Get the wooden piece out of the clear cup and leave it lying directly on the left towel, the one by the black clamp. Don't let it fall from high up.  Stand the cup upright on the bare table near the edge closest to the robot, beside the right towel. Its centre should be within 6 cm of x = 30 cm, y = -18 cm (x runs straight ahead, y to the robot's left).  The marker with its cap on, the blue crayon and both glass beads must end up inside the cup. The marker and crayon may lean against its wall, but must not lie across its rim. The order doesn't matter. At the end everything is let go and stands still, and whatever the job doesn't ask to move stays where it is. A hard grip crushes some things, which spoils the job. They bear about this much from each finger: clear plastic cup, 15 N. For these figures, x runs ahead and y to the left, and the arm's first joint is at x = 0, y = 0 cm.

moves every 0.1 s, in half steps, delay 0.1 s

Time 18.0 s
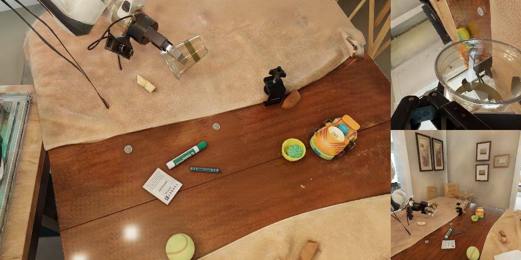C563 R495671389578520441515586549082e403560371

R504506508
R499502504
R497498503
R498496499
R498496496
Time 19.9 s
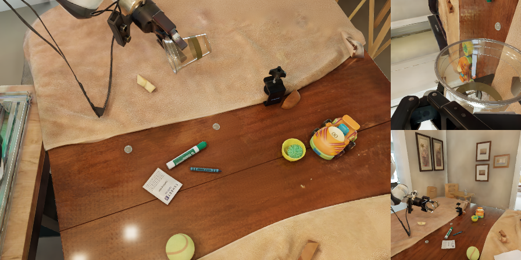C563 R495663386567527431493595530082e402556368

R449486412471512546500
R446486409471512546500
R443484410471512546500
R443482410471512546500
R443482410473512548500
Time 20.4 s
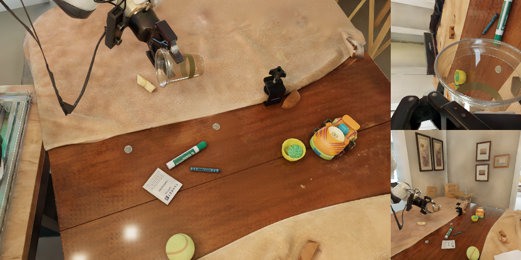C563 R490663372554531422467593514082e402552362

R443482410473512548500
R441484406477512546500
R441486403480510546500
R448486419486508535500
R446488418490508533500
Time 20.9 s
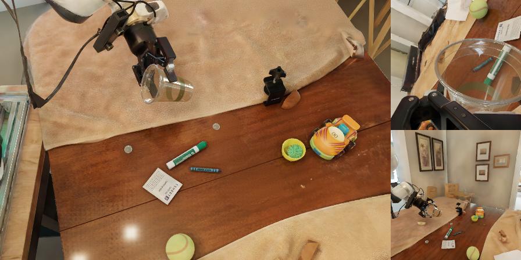C563 R483662356541532415442581503082e403548357

R444490418492508535500
R442492417494508535500
R442496411496508536500
R443498410499508536500
R443502410499508536500
